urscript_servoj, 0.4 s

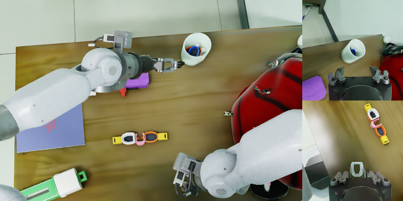R joints -119 -67 65 141 122 -20 25, 219 -62 73, 9 19 -98, 91 -41 0, 36. L joints -29 -54 80 -90 -133 25 -11, 559 -60 124, 27 -67 -69, -41 -73 54, 73. Camera 121 43 1229, 28 -2 -96, -9 -100 0
servoj([-2.0735, -1.1711, 1.1348, 2.4587, 2.1246, -0.3407, 0.4407]) # right
rq_move(153) # right
servoj([-0.5020, -0.9344, 1.3902, -1.5726, -2.3160, 0.4306, -0.1983]) # left
rq_move(46) # left

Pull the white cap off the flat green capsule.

rq_move(255) # right
servoj([-0.3611, -0.6428, 1.4003, -1.6771, -2.1849, 0.3166, 0.1982]) # left
rq_move(44) # left
